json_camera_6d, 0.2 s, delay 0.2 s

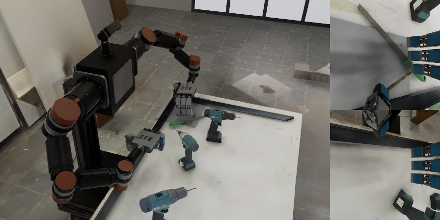R -116 213 1763, -6 79 61, -83 30 -47, 75, tips -100 -53 143, -122 -144 145, -95 -162 142, -67 -177 139. L 100 -2 2196, 9 86 50, 25 47 -85, 64, tips -101 56 141, -117 143 143, -83 148 140, -51 156 134. Camera 1294, 0 -83 -56
{"right": {"position": [-0.116, 0.213, 1.763], "rotation": [0.556, 0.532, -0.638, -0.829, 0.302, -0.471], "gripper": 0.075, "thumb": [-0.100, -0.053, 0.143], "index": [-0.122, -0.144, 0.145], "middle": [-0.095, -0.162, 0.142], "ring": [-0.067, -0.177, 0.139]}, "left": {"position": [0.100, -0.002, 2.196], "rotation": [0.964, -0.199, 0.175, 0.251, 0.470, -0.846], "gripper": 0.064, "thumb": [-0.101, 0.056, 0.141], "index": [-0.117, 0.143, 0.143], "middle": [-0.083, 0.148, 0.140], "ring": [-0.051, 0.156, 0.134]}}

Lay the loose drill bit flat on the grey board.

{"right": {"position": [-0.116, 0.213, 1.763], "rotation": [0.556, 0.532, -0.639, -0.829, 0.301, -0.471], "gripper": 0.077, "thumb": [-0.100, -0.054, 0.142], "index": [-0.121, -0.143, 0.145], "middle": [-0.095, -0.161, 0.142], "ring": [-0.066, -0.176, 0.139]}, "left": {"position": [0.106, -0.009, 2.216], "rotation": [0.956, -0.216, 0.198, 0.279, 0.464, -0.841], "gripper": 0.064, "thumb": [-0.101, 0.055, 0.141], "index": [-0.117, 0.143, 0.143], "middle": [-0.083, 0.148, 0.140], "ring": [-0.051, 0.156, 0.134]}}
